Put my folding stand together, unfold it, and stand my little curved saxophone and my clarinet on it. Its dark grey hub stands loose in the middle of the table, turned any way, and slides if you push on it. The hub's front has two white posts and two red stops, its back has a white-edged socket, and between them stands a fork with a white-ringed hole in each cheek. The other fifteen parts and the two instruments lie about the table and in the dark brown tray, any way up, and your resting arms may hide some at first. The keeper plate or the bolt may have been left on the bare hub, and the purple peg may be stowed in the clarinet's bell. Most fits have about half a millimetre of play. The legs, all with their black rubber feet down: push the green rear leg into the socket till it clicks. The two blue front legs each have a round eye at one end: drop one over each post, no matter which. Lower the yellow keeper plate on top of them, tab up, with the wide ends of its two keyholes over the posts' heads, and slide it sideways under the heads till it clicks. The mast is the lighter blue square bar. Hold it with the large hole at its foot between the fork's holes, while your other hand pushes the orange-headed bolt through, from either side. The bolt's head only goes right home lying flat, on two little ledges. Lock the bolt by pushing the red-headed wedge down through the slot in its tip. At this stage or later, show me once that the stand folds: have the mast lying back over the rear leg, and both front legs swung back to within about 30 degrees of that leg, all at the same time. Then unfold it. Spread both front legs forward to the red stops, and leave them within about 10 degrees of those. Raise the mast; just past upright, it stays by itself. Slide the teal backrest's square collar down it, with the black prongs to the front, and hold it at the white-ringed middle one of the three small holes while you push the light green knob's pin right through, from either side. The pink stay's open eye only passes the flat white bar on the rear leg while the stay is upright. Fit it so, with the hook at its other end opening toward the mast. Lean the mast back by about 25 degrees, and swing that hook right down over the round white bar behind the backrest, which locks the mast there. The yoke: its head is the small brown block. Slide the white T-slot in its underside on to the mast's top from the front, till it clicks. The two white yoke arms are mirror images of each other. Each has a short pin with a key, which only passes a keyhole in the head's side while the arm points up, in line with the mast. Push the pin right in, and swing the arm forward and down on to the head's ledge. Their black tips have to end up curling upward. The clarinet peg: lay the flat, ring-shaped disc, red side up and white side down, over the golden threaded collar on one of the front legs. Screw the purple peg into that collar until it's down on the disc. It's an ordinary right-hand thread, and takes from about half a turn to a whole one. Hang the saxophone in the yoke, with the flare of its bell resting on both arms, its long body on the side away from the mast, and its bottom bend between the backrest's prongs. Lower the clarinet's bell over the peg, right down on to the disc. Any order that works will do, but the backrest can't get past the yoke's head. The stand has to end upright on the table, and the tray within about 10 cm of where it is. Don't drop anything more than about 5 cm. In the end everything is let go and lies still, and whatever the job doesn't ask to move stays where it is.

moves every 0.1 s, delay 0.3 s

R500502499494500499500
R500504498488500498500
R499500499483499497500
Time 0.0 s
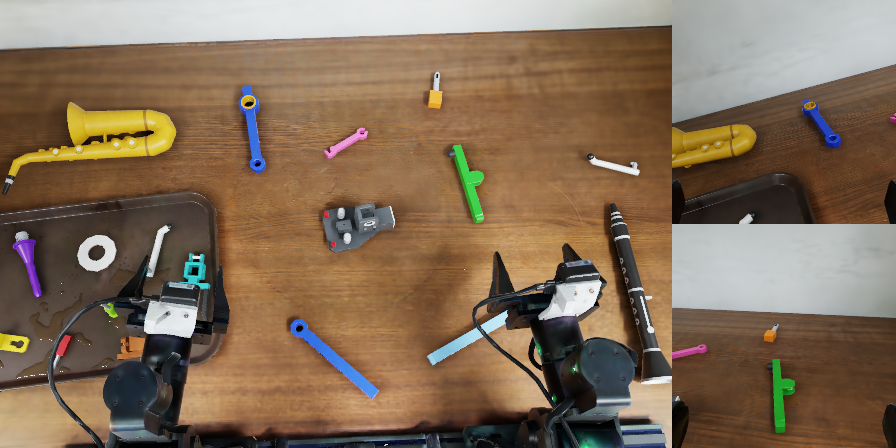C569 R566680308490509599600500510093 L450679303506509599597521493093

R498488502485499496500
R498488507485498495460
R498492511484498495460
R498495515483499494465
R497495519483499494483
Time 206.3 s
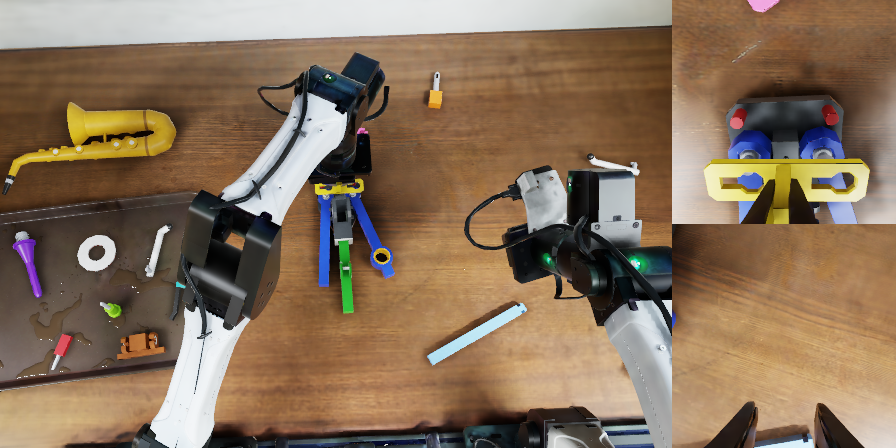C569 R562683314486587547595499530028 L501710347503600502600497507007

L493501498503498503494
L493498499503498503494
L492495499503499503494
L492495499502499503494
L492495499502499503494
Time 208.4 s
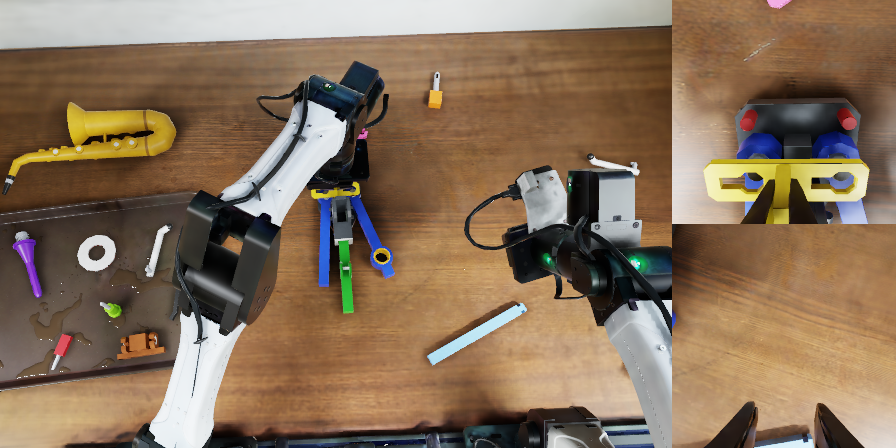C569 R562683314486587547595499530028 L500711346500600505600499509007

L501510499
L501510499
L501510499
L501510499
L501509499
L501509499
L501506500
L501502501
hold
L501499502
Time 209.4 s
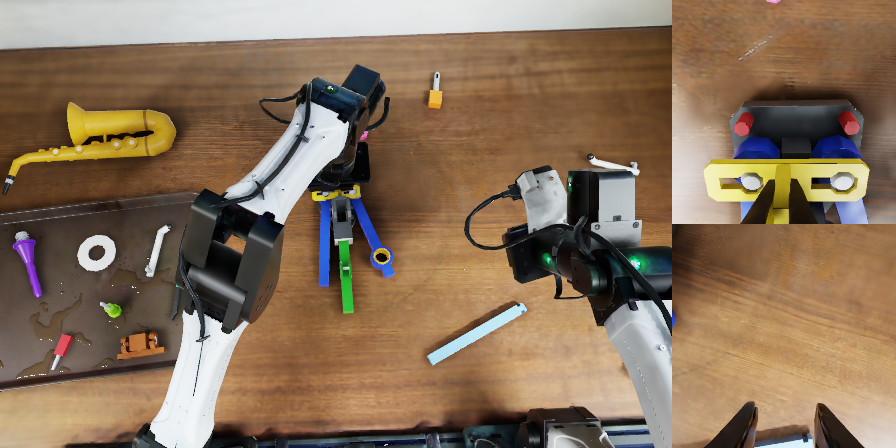C569 R562683314486587547595499530028 L500714346499600503600500508007

L501498501
L501498501
L501498501
L500498501
hold
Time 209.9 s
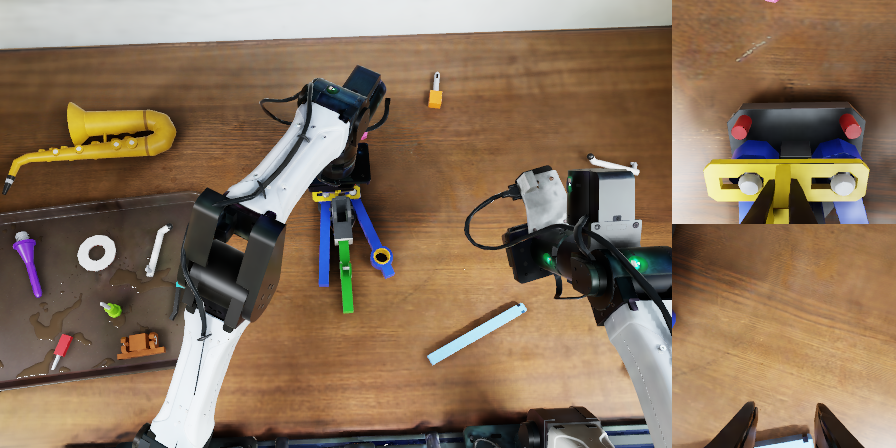C569 R562683314486587547595499530028 L500714346499600503600501508007

hold
hold
L500499500500500500514
L500499500500500500511
L501499501500500500508
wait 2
L499503497
L499503498
L499503498
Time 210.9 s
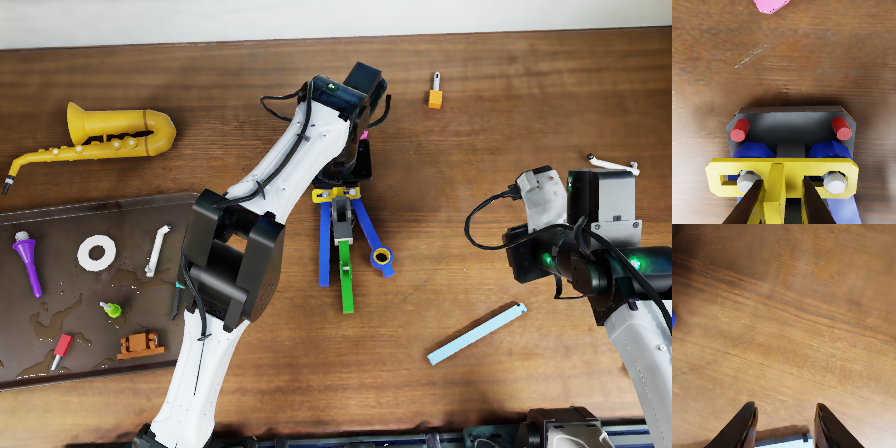C569 R562683314486587547595499530028 L501713347500600505600500508018

L499503498
L499502499
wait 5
L500501499500500500529
L500501499500500500529
L499501498499500500514
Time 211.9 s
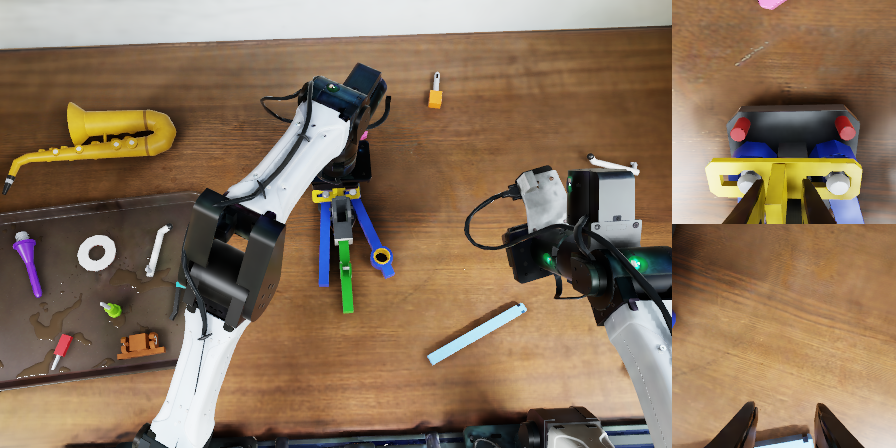C569 R562683314486587547595499530028 L501713347500600504600500508018

L499501498
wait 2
L504501498
L508502498498499499500
L508502498
L511502500498498499500
L513497503500497498500
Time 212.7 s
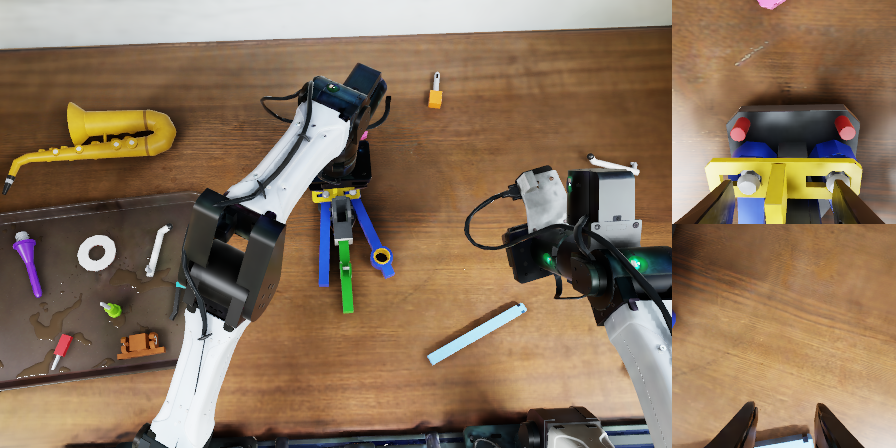C569 R562683314486587547595499530028 L501714346499600503600500508046

L513498504500497498500
L511500504501497497500
L508502504501497497500
L507505503500498498500
L506507502500498498500
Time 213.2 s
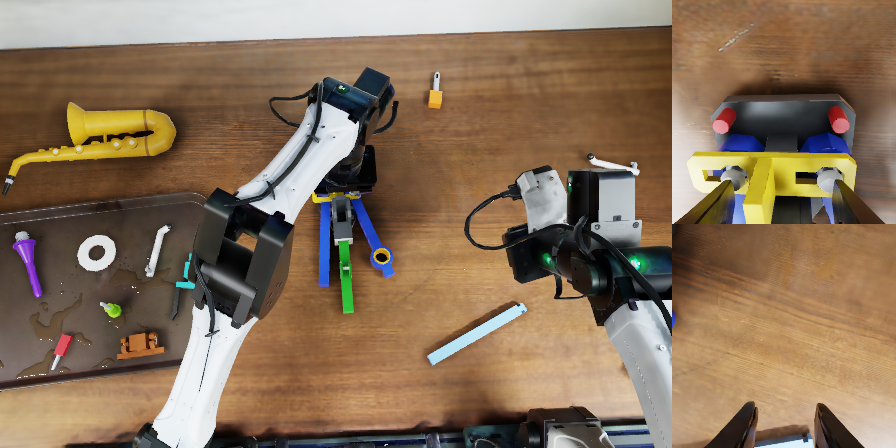C569 R562683314486587547595499530028 L502715345497600500600503507046

L506506503500498498500
L506506502500498498500
L506507502500498498500
L506507502500498498500
L506506502500498498500
L506506502500498498500
L505506502
L506506501
L505506501
L505506501
L503504499
L502504499
L502504499
L502504499
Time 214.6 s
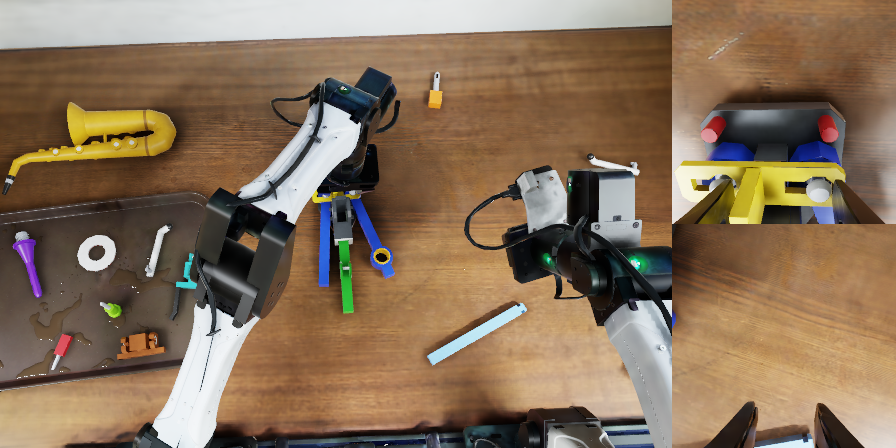C569 R562683314486587547595499530028 L503716346499600501600501508046

L502504499
L502504499
L502504499
L502504499
L502504499
L502504499
L502504499499500499495
L502504499499500499495
L503504499499500499492
L500500498499500500492
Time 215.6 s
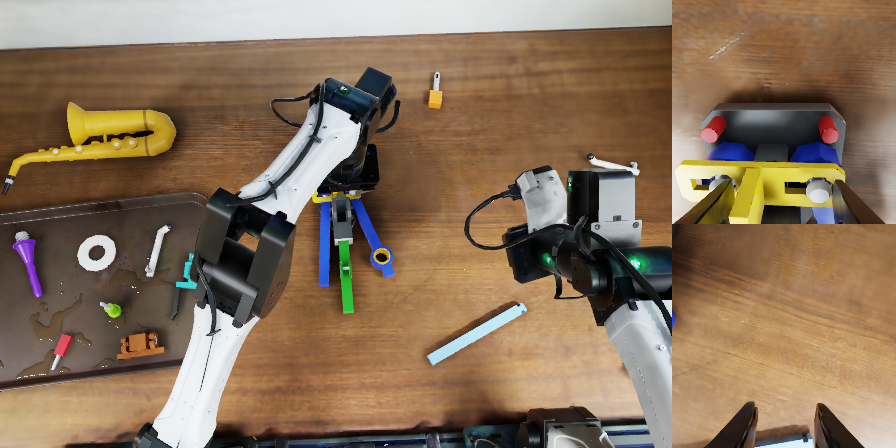C569 R562683314486587547595499530028 L503716346498600501600501509045

L499500498499500500492
L499500499499500501492
L498500499500500501492
L498500500500501501492
L497500500500500502492
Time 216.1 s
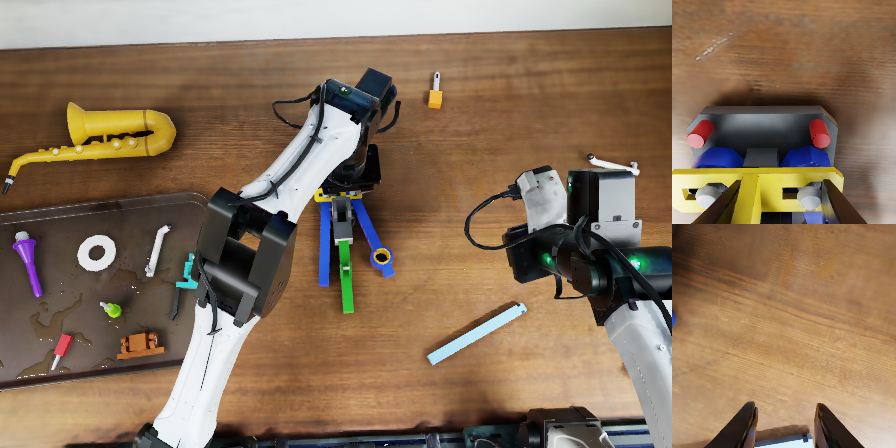C569 R562683314486587547595499530028 L505717346501600501599499510034

L496500500500500502495
L496500500500500502492
L496500500500500502495
L495500500500500502494
L495500500500500502495
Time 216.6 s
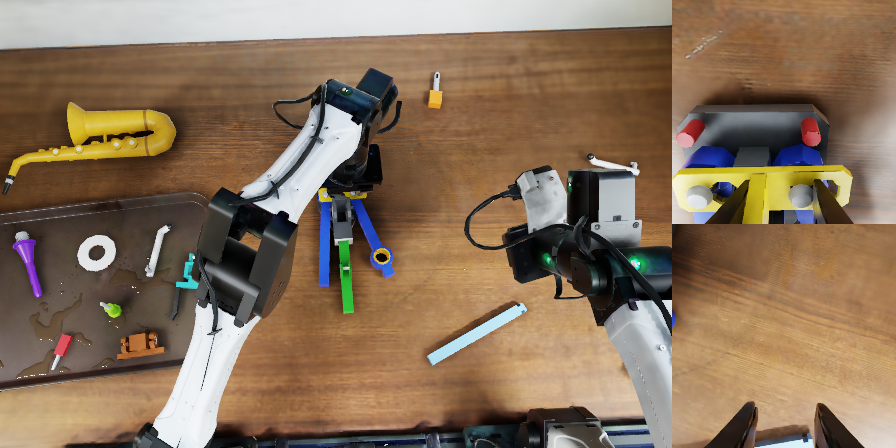C569 R562683314486587547595499530028 L506717346502600500599498510027

L495500500500500502495
L496500500500500502506
L496500500
L496500500
L496500500
L497500500
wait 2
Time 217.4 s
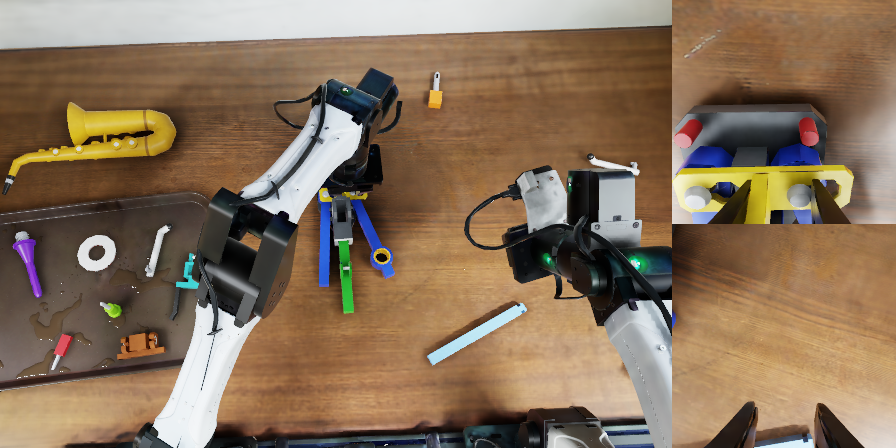C569 R562683314486587547595499530028 L506717346502600500600498510026

hold
hold
L500500501501500500514
L500500501501500500513
L503500501501500499507
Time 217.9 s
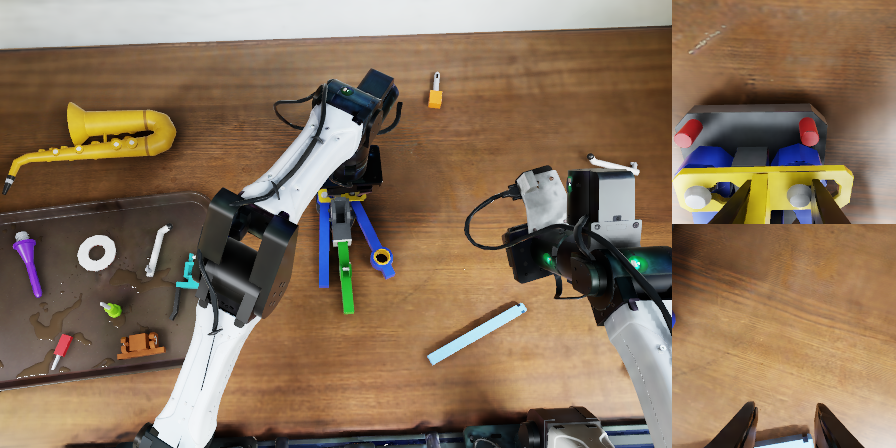C569 R562683314486587547595499530028 L505716346501600500600499510026

L506501501500500497500
L506501501500500497500
L506501502500500497500
L506501502501500497500
L506501502501500496500
L505501501500500497500
L505501500500500497500
L505501500500500497500
L504501500
L504501500
L504501500
L505501500
L505501500
L505501500
L504501500
L504501500
R499499496499494496500 L502489500500500498500
R497498493497489492500 L500476500500500500500
R496497490496484489512 L500464501
R495494491498480487512 L500454503504501498500
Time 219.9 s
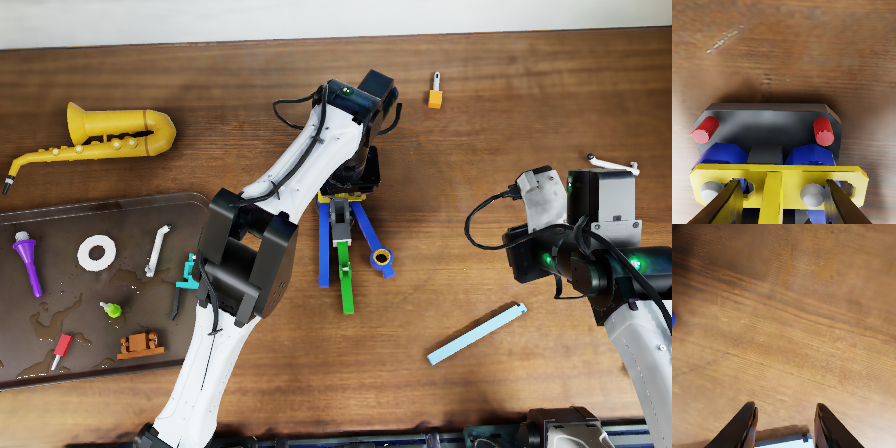C569 R562683313486587547595499530028 L504716345497600500600503510038

R494496490498479485506 L496454505510502496500
R493497489498478485500 L490455502513504495500
R492499488497478484500 L480449494515505495500
R492500488497478484500 L474445490517506495500
R491502488498479485500 L467449487516506496500
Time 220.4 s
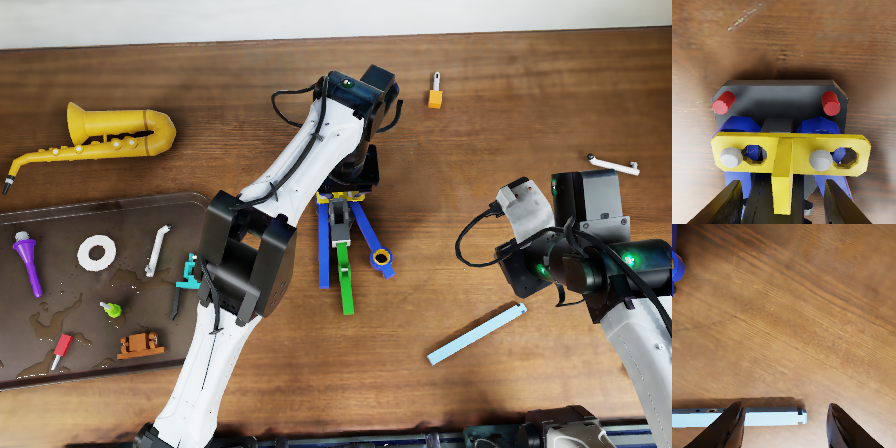C569 R560684308488592537587491549040 L502712343495600497600506508038

R492503489498481486500 L462455484515506497500
R495502491499485489500 L469464488513505498500
R495503491498487489500 L469466486512505498500
R494505490498487489500 L468468485513506498500
R494506490497486489500 L465467483513506497500
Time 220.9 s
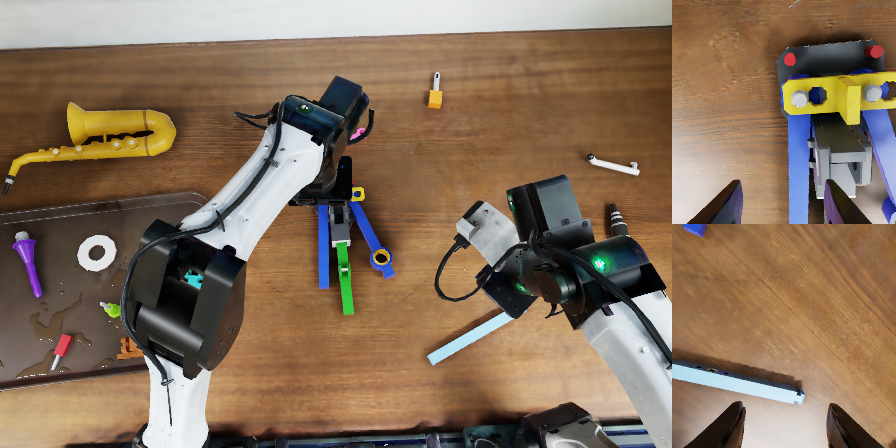C569 R555685301495595530568481571040 L492702336498599512600502502038

R494507490497486489500 L464466483513506497500
R494509488497486489500 L464468482513506497500
R494509488497487489500 L466471481513506497500
R495511487496487489500 L467472480513507497500
R495513486496486488500 L467473480512507497500
